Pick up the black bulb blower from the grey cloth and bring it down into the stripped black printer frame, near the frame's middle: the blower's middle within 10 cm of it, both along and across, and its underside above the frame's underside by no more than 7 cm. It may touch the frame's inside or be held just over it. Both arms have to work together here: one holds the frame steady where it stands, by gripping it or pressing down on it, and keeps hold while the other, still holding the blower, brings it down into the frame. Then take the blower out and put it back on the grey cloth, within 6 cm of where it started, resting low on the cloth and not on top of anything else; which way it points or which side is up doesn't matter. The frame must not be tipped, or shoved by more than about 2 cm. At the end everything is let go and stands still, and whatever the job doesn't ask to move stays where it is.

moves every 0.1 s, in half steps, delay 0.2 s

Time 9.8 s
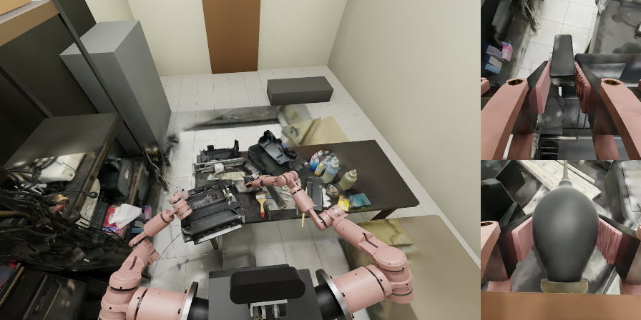C550 R501774430454574549572499569049e581720339 L403764405482582554594500533024e375727323

R500532498
R500526498
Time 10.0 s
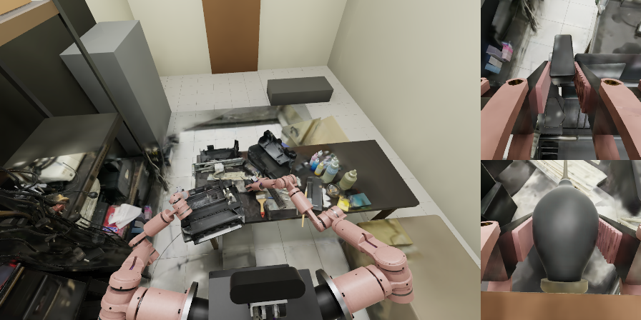C550 R501779431454574549572499569049e580720339 L403764405482582554594500533024e375727323

R500512500
R500504500
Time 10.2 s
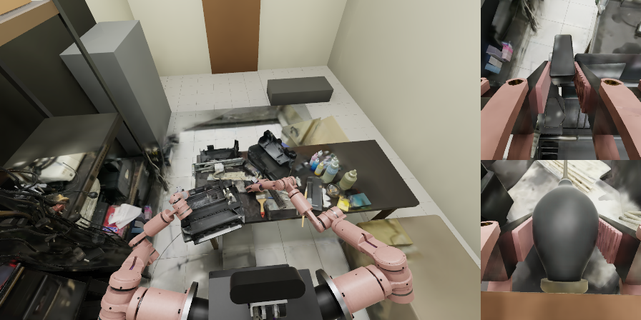C550 R501782431454574549572499569049e580721338 L403764405482582554594500533024e375727323

hold
hold
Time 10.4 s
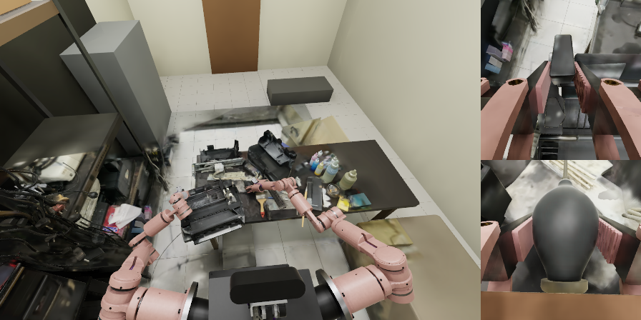C550 R501782431454574549573500569049e580721338 L403764405482582554594500533024e375727323

R500500500500502498526 L500500500500500500526
R500500498500502498526 L500500500500500500526
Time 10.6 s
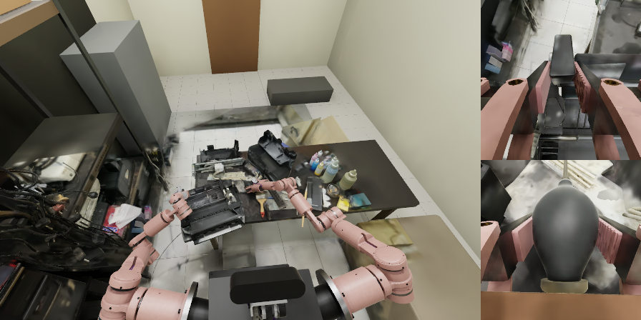C550 R501782431454574549573500569049e580721338 L403764405482582554594500533024e375727323

R498498500500500500518 L500500500500500500519
L500500500500500500505
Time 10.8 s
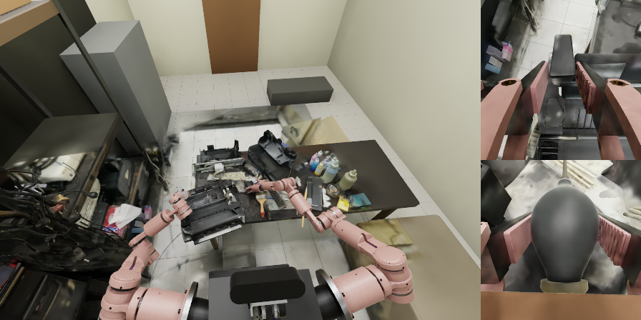C550 R501782431454574549573499568071e580721338 L403764405482582554594500533044e375727323

hold
hold
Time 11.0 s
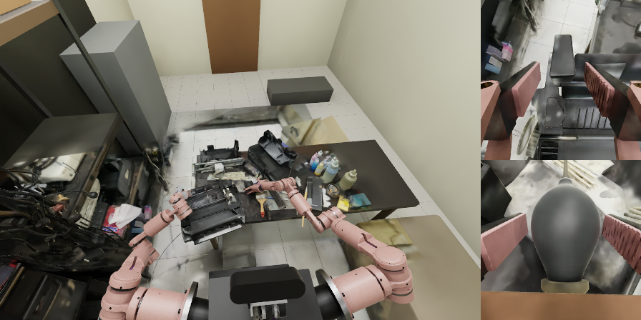C550 R501783430455575549573499569074e580720338 L403764405482582554594500533046e375727323

hold
R502484496 L500484496
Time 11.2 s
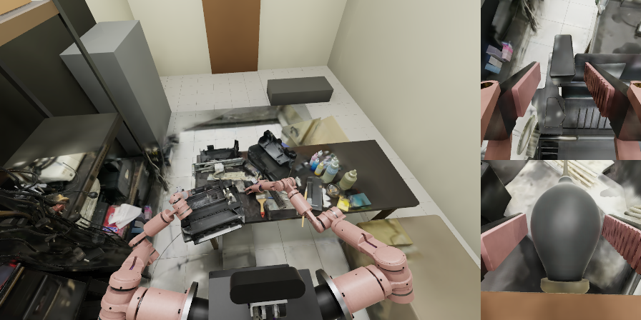C550 R501783430455574549573499568074e580721338 L403764405482582554594500533046e376727323

R507468490 L503468492
R511454489 L507450488502500500506
R515446487 L507440486502500500506
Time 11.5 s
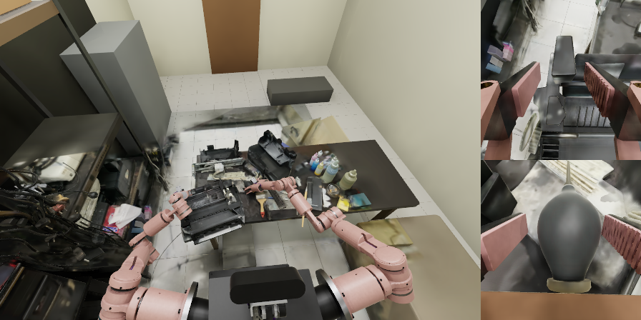C550 R501778429454574549573500569074e581721338 L403761404481582554594500533046e376726324

R517440487 L509436483500500500522
R519438485 L509434481500500500520
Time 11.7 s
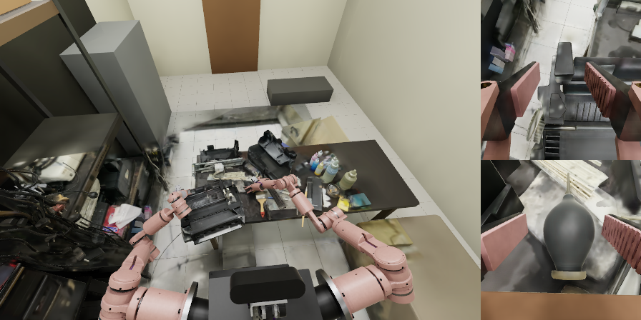C550 R502772427454574549573500569074e583722338 L403755402481582554594500533049e377724326

R521436481500500500505 L509446485502502498526
R523434480500500500505 L507458488502502498516
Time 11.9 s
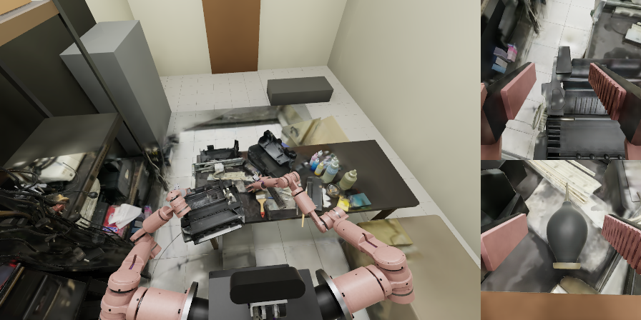C550 R504766426454574549573500569074e585722339 L404748400481582554594501533066e378721329

R519446485502500500506 L503478492500500500510
R515460489 L502492498
